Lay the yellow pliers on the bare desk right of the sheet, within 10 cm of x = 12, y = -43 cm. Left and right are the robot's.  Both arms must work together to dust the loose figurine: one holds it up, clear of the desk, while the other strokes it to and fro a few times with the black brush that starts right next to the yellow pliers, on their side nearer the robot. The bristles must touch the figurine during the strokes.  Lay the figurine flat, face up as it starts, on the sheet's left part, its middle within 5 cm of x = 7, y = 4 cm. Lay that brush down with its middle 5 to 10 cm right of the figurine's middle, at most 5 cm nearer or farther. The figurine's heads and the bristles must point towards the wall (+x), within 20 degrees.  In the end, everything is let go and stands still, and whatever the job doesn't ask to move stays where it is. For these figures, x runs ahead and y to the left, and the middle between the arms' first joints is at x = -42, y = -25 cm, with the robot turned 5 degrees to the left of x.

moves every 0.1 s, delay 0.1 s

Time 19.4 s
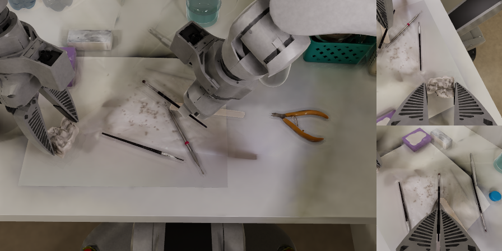C557 R495688381470591529567499574003e588589319 L442684366518598488458497409067e407544315

R477473462502486497497e497493503
R473477463502486497497e490496506
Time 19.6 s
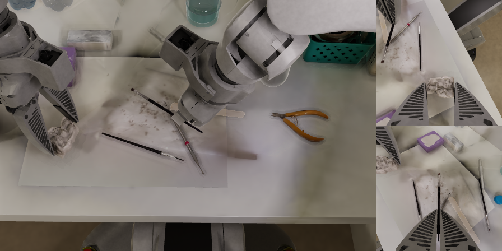C557 R492683374469591527560497580003e589587319 L442684366518598488458497409067e407544315

R472484461501486497497
R470486465502486497497
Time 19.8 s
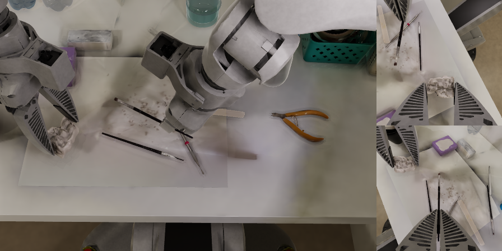C557 R486679367469592525552495585003e587586320 L442684366518598488458497409067e407544315

R469485470503487497497
R475488477502490498497
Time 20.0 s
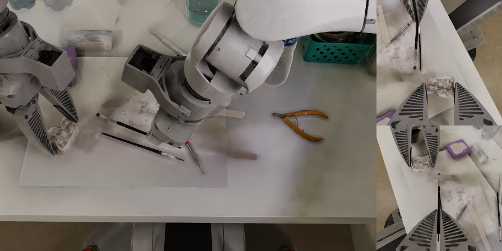C557 R481677360468592523544492590003e583584322 L442684366518598488458497409067e407544315

R482491484501493499497
R491494492501497499497
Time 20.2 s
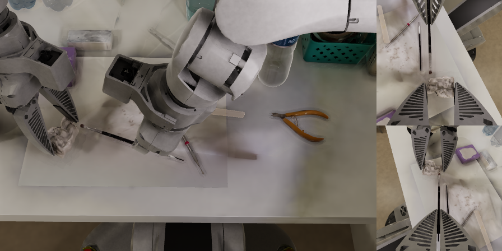C557 R476676356468592522538491592003e580583324 L442684366518598488458497409067e407544315

R496495497
R498496499e500503500
